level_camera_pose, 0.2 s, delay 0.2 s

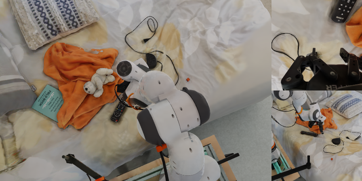R 7 1295 506, 16 95 25, -97 11 21, 69. Camera 1396, 0 95 31, 100 0 0
R502824376516595525403511521069

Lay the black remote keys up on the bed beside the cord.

R484826347511597523409501542068
